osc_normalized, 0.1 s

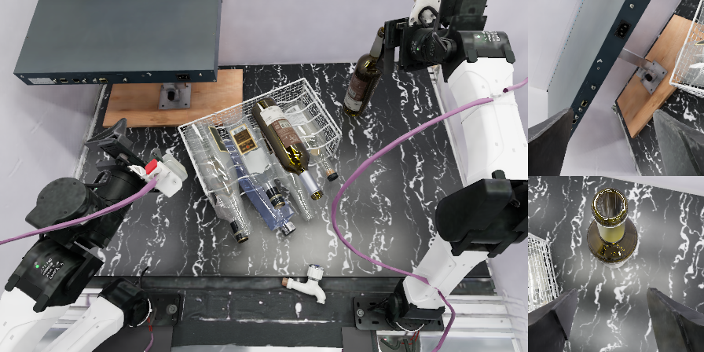R 526 -289 275, 77 18 -61, 23 -97 0, 68. L 276 227 327, 95 -30 -9, -23 -50 -84, 77. Camera -9 -7 789, 42 2 -91, 1 -100 -2

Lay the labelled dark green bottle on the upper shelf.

[0.018, 0.003, -0.011, -0.002, 0.011, -0.013, -0.56, 0.000, 0.000, 0.000, 0.000, 0.000, 0.000, -0.77]
